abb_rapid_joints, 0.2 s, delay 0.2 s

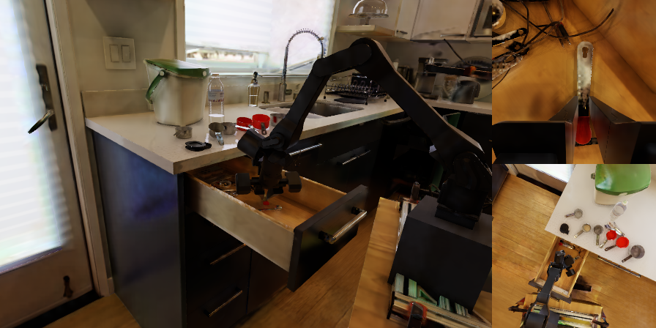R joints 12 141 75 -5 23 45, 457 25 -129, 38 -33 -87, -62 -79 3, 10. Camera -33 645 269, 64 -69 -35, -72 -70 6
MoveAbsJ [11.7,141.2,74.9,-4.6,23.4,45.2], vmax, fine, tool0;
g_MoveTo 9.6;

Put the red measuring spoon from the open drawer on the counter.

MoveAbsJ [12.8,139.6,72.6,-3.5,23.7,46.5], vmax, fine, tool0;
g_MoveTo 3.4;
